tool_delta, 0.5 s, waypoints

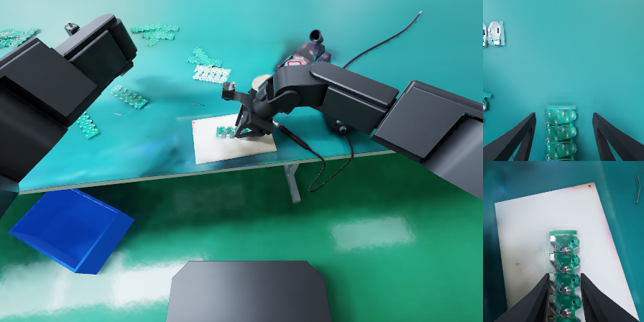R -6 437 344, -58 81 2, 3 0 100, 33. L -372 414 508, -42 86 28, 55 -1 84, 61. Base. Camera 460, 0 87 50, 100 0 0

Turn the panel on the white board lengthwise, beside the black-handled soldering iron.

R495497485477501533494 L500500500500500500501 B500500500
